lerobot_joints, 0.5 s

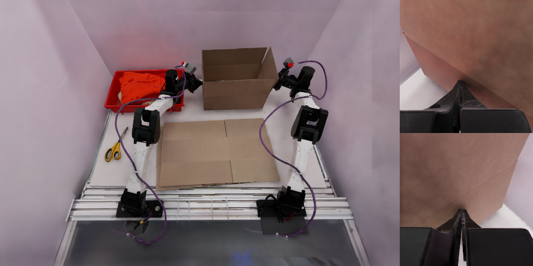R joints -17 153 126 18 -71 -7, 647 -329 126, 57 82 -6, 82 -57 -1, 0. L joints -13 151 123 20 42 2, 645 35 119, 56 -82 -9, -82 -56 6, 0. Camera -122 25 855, 51 2 -86, 0 -100 -2
{"right_j1.pos": -16.6, "right_j2.pos": 152.6, "right_j3.pos": 126.3, "right_j4.pos": 17.6, "right_j5.pos": -71.2, "right_j6.pos": -7.4, "right_grip.pos": 0, "left_j1.pos": -13.3, "left_j2.pos": 150.7, "left_j3.pos": 122.6, "left_j4.pos": 20.2, "left_j5.pos": 42.3, "left_j6.pos": 2.3, "left_grip.pos": 0}

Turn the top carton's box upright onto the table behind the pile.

{"right_j1.pos": -18.5, "right_j2.pos": 157.1, "right_j3.pos": 132.1, "right_j4.pos": 13.4, "right_j5.pos": -74.5, "right_j6.pos": -9.9, "right_grip.pos": 0, "left_j1.pos": -12.3, "left_j2.pos": 151.6, "left_j3.pos": 120.1, "left_j4.pos": 25.3, "left_j5.pos": 43.5, "left_j6.pos": 3.8, "left_grip.pos": 0}
